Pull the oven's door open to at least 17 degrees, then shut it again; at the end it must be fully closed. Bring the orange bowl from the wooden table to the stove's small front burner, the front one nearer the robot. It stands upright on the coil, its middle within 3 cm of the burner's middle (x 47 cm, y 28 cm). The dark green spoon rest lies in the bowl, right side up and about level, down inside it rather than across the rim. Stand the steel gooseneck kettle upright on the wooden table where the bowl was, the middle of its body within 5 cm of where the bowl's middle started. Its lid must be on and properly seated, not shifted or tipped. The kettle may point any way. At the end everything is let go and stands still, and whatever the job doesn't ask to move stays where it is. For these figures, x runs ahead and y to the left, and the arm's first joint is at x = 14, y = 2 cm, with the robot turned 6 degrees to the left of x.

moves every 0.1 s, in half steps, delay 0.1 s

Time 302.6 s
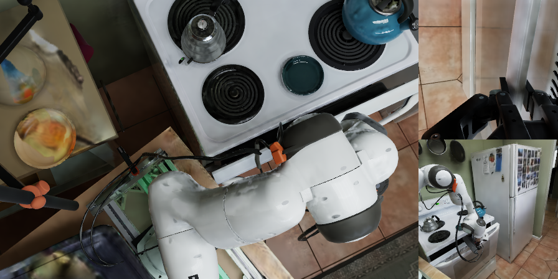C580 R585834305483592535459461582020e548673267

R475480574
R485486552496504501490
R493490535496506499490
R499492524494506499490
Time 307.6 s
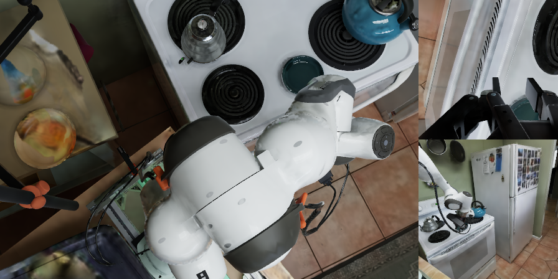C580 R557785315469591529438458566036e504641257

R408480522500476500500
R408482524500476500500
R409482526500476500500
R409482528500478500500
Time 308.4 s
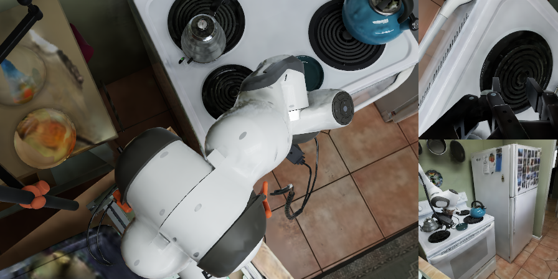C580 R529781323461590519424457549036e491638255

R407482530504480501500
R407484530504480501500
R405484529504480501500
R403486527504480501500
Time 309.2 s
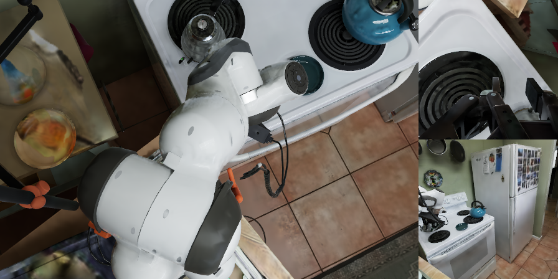C580 R501779330456589509416455530036e482638252

R403490517504480503500
R401490515504480503500
R401490515504480503500
R401492513504478501500
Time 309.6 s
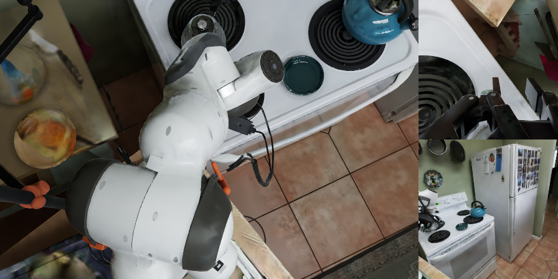C580 R487778331454589505414454520036e479638250

R401492511504478501500
R400492509503480504500
R400492509503480504500
R400494509504480503500
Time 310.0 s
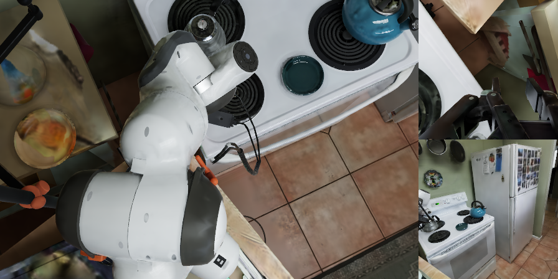C580 R474778332453588500412453511036e477638250

R399492511504480503500
R399492511504480503500
R397494514504480503500
R397494514504480503500
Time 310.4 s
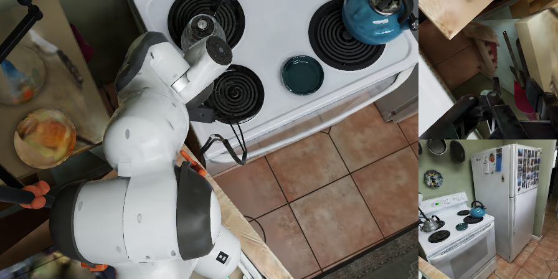C580 R458778330452588494412452499036e475638249

R395498514505480505500
R395500512505480505500
R395504512505482505500
R393508512503482506500
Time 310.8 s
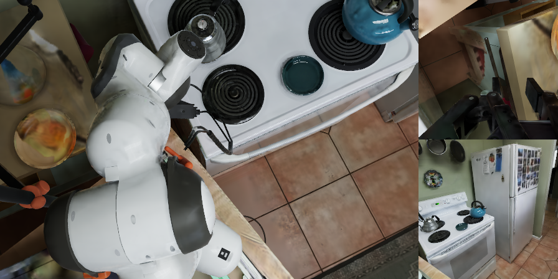C580 R444777328453587489413452489036e473638248

R390510510503482506500
R390512510503482508500
R390518508503480508500
R388524505503480508500
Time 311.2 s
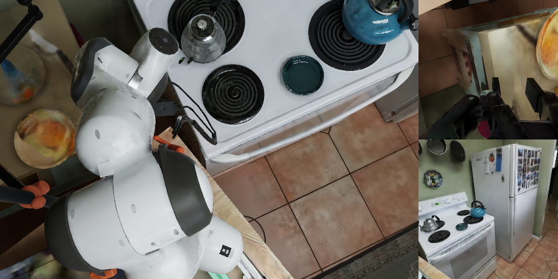C580 R431778325454587484415451479036e473639251

R390528504503480508500
R391536500501480508500
R399540501501480508500
R411540502501482508500
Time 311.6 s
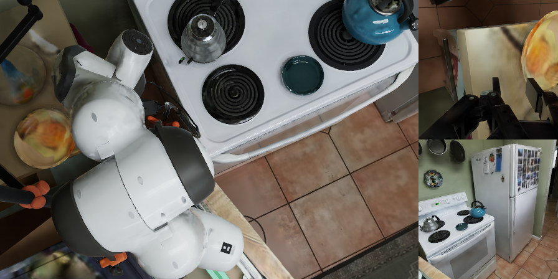C580 R417782322455587480419451469036e474640259

R422536506501486508500
R441524512501490508500
R449520513501492506500
R453518514503492506500
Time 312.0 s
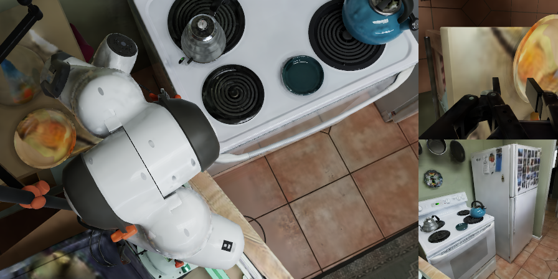C580 R409787320455586476422449464036e476642268

R455516512503492506500
R455514512503494506500
R459512511503494504500
R461512513503496504500
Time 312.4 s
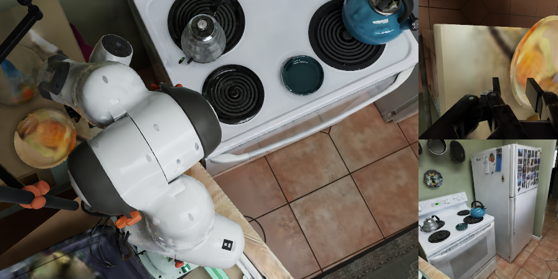C580 R406789319456586474424449461036e477644273

R461512513503496504500
R461512513503496504500
R466508515
R470504516
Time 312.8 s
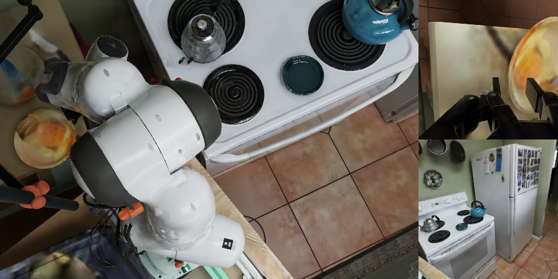C580 R404791318456586473425449459036e477645276

R474502520
R478500519
R480500515
R485500510
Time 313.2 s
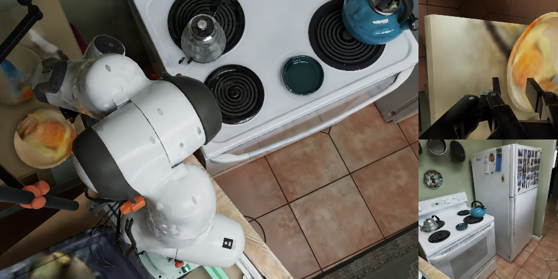C580 R402791319456586473425448458036e477646278

R493500505
hold
hold
R504498499
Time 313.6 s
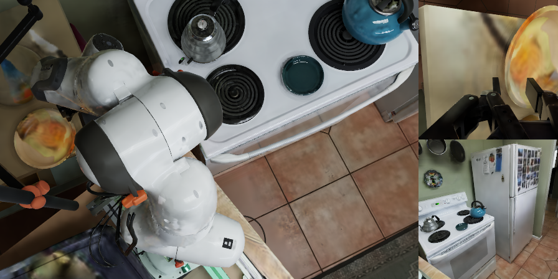C580 R400792320455585474426448458036e477647280

R504498499
R504498499
R504498499
R506498499
R506498499
R506498499
R504500497
R504500497
R504500497
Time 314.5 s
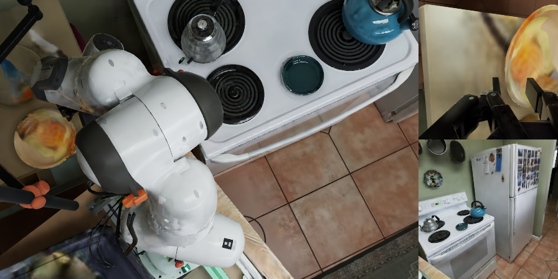C580 R400792320455585474426448458036e478647280

R504500497
R493518491
R484538484
R475552479
R467562476
R465562478
R465560482
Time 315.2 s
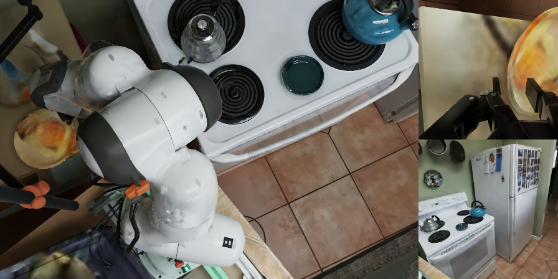C580 R398796318456586475425449457036e477649284

R470548490
R475540495
R480528503498502502464
R485522506498502502464
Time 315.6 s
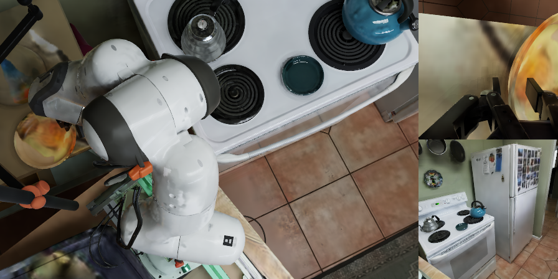C580 R396801315455586474426449457036e477653290

R487518508498500502466
R489514506498500502477
R489514506498500500487
R491514505498500500491
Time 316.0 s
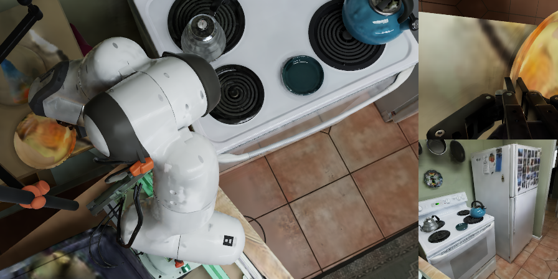C580 R395802315455585474426448458009e477654291

R491514505498500500491
R494514503498500500491
R498512498
R501512496
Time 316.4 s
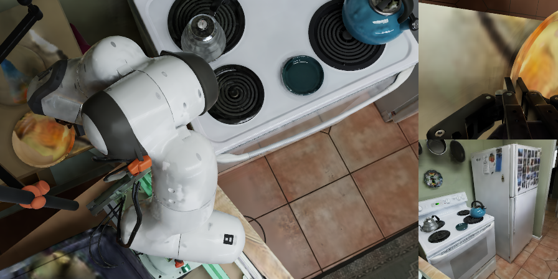C580 R394802316455585474426448458009e477654292

R501512494
R501512494
R508494497
R514476498
R520450501
R529426504
R533412506
R535406503
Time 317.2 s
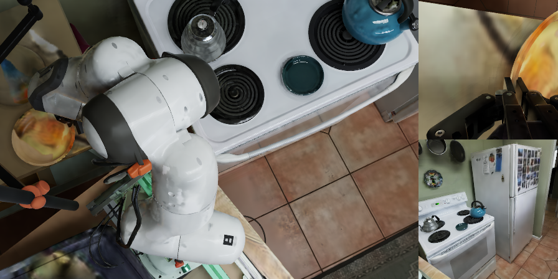C580 R395799318454585473426447458009e477653289

R529426494
R524450487
R519470479
R515480478
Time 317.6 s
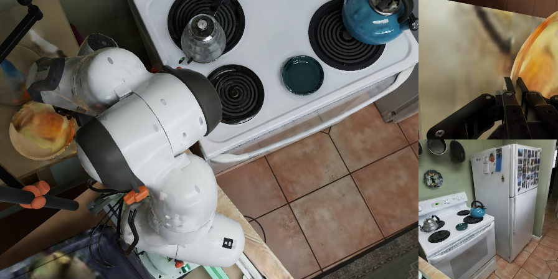C580 R397791320454585474427448457009e477647281

R514484480
R512484482
R511484489
R507486493
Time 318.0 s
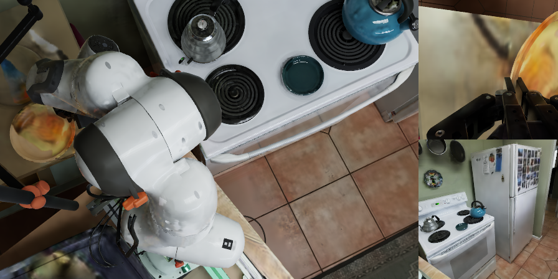C580 R398790318454585473426447459009e477646279

R506490497
R502496500
hold
hold
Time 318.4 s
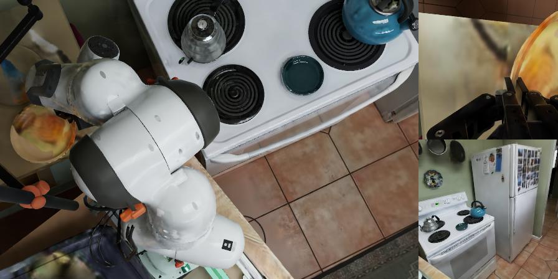C580 R399788317455586474425448458009e477645275

R496502503
R496502503
R496502503
R496502503
R496502503
R496502501
R496502503
R519488508500504502491
R542472515500510500491
R567460519500514500491
